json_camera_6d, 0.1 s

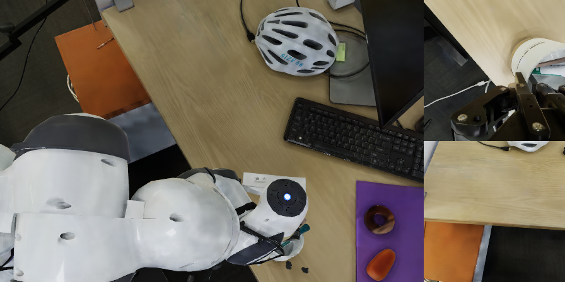R 135 231 1047, 3 39 92, 99 11 -7, 7. Camera 1167, 0 -37 -93
{"arm": {"position": [0.135, 0.231, 1.047], "rotation": [0.126, -0.915, 0.384, 0.992, 0.105, -0.074], "gripper": 0.007}}

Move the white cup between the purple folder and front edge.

{"arm": {"position": [0.149, 0.222, 1.055], "rotation": [0.109, -0.923, 0.370, 0.993, 0.082, -0.087], "gripper": 0.000}}
